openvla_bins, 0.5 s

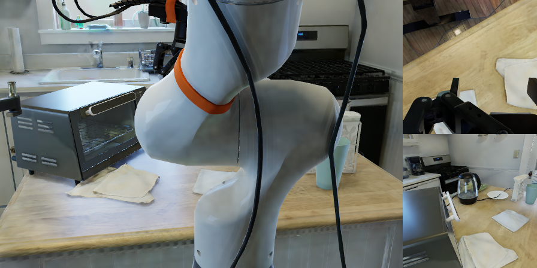R -38 -81 870, -15 97 18, -94 -20 28, 82. Camera 468, 0 -95 -31

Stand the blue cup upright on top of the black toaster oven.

184 129 147 133 125 126 213
